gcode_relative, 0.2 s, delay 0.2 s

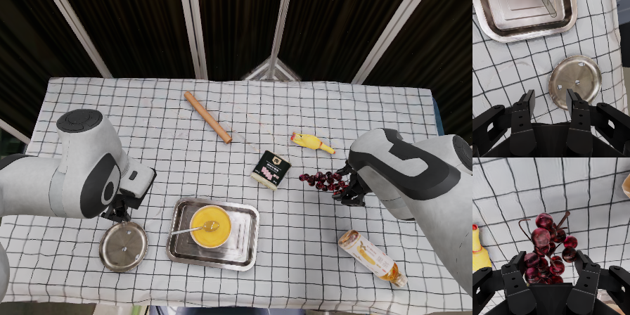R 473 -317 98, 6 34 -94, -98 19 0, 60. L 378 239 130, -26 3 -97, -93 26 26, 40. Camera 250 -26 858, 36 0 -93, 4 -100 2

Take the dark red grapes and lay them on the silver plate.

T1 G91 G1 X-0.4 Y28.6 Z7.2 A0.0 B0.0 C0.0 S19.5
T2 G91 G1 X7.7 Y-14.1 Z10.3 A-2.1 B-1.5 C2.3 S39.7
